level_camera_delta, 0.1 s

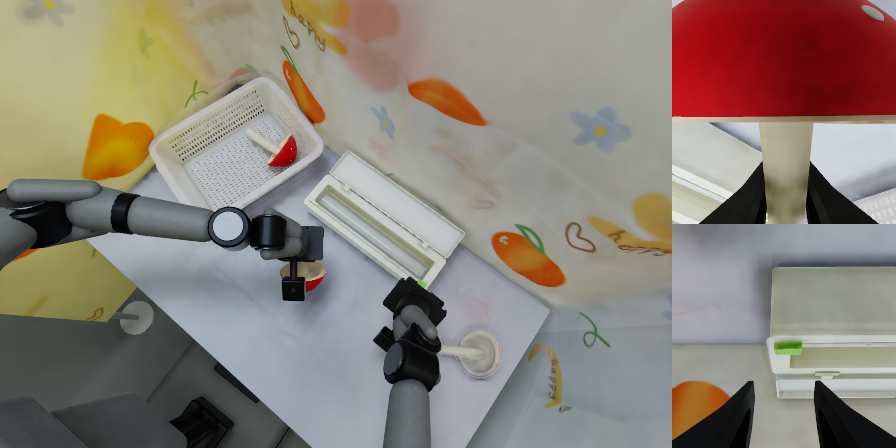R 176 775 93, 36 81 46, -78 0 62, 35. L -68 783 184, 8 99 10, -100 7 4, 21. Camera 897, 0 96 29, 100 0 0

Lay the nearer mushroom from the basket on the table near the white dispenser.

R500500500500500500501 L524518480500503498479
